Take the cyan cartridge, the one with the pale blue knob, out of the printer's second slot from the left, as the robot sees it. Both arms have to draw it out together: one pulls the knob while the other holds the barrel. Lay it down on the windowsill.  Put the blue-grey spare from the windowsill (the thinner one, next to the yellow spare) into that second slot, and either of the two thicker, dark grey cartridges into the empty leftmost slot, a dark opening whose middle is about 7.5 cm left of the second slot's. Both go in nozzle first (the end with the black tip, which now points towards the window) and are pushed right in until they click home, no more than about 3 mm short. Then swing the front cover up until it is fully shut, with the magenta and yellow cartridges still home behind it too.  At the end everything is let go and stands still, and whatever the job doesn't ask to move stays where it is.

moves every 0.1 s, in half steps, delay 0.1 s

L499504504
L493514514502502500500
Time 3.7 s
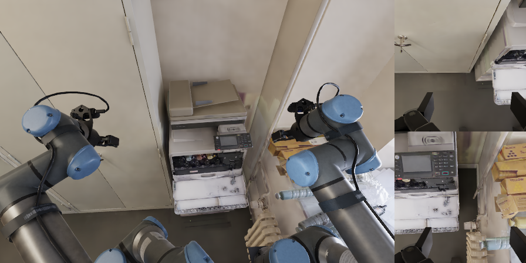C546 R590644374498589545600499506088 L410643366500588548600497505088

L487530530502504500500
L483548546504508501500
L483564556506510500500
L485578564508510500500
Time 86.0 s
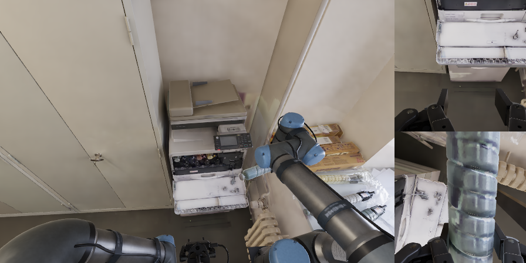C546 R576695374500600499540499408049 L499729303492570571599500511057

R312478462502490501490
R323480445502490501490
R336482431500490500490
R351484421498492499490
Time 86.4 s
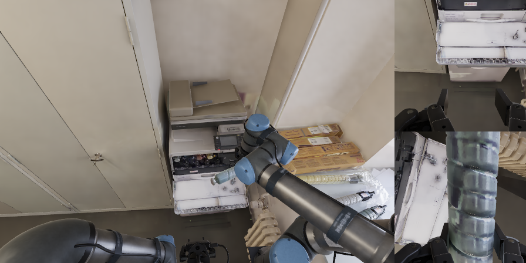C546 R547692366500600500545500411049 L499729303492570571599500511057

R368482414500492500490
R386484412500492502490
R406486415500492500490
R425490424
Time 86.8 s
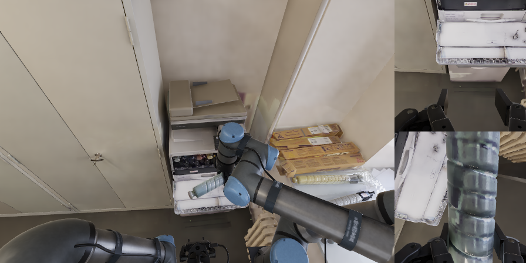C546 R525689350500600500549500413049 L499729303492570571599500511057

R442490436500496500490
R459492453
R476496471
R490500486
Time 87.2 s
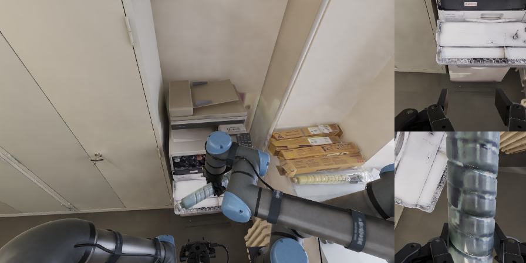C546 R516688341500600500551500414050 L499729303492570571599500511057

R499500496
hold
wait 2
R498504500500496500490
R489514505500490500490
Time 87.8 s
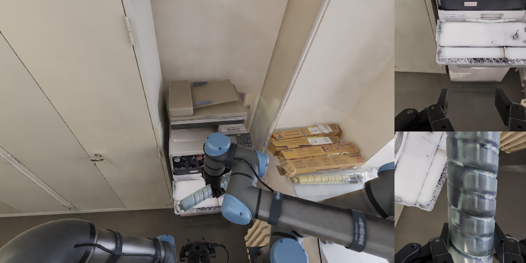C546 R515688340500600500552500415050 L499729303492570571599500511057

R476530510500480500490
R463548518500472500490
R456564522500462500490
R451576525500456500490
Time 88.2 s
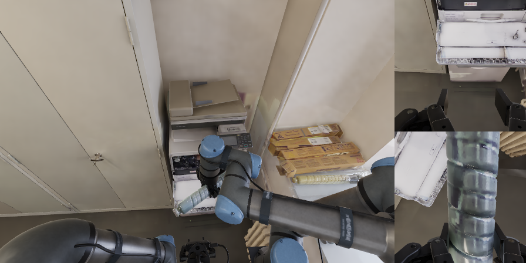C546 R508697344500600500568500426050 L499729303492570571599500511057

R451588525500450498490
R451598525500448498490
R455606524500444500490
R460608523500442500490
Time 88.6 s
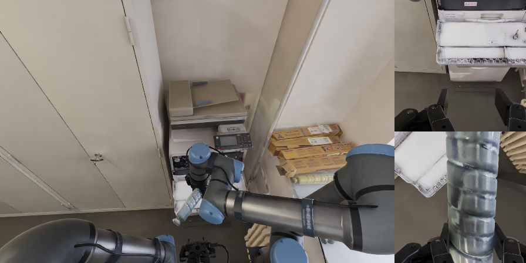C546 R500712348500600500586500449050 L499729303492570571599500511057

R468610521500442500490
R475608517500444500490
R483602515500448500490
R488592511500452500490
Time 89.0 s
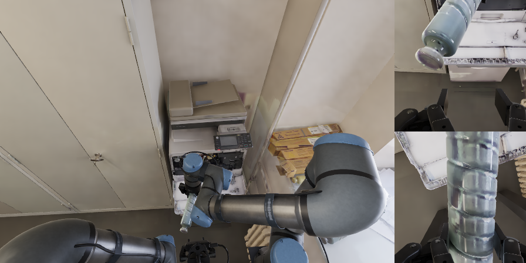C546 R495732351500600500599500484050 L499729303492570571599500511057

R492582510500458498490
R498570507500466500490
R499552504500474500490
R500532502500484500490
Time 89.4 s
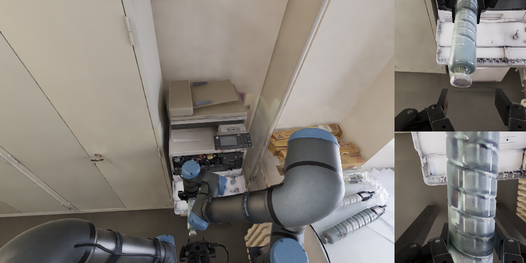C546 R494745352500600500600500507050 L499729304492570571599500511057

R500514502500492498490
R502504500
hold
hold
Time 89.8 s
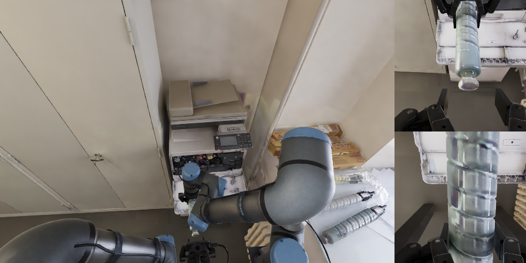C546 R494746352501600500599499511050 L499729304492570571599500511057

hold
R497500513 L499502513
R496500526 L498504523
R496502534 L496506532
R498502532 L496506532
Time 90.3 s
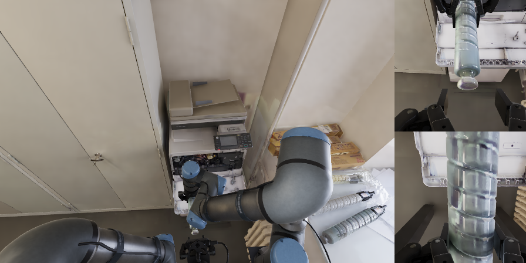C546 R494746356500600500599500511050 L499729307493570571599500511057

R496502532 L496508532
R496500534 L496508532
R496500534 L496506532
R498500532500502502490 L496506532
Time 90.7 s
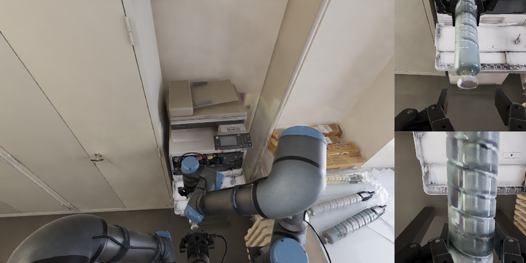C546 R493746362500600500599500511050 L499730313493570571599500511057

R498502532 L495506530
R498502532 L495508530
R496502532 L496506532
R495500530 L496506532
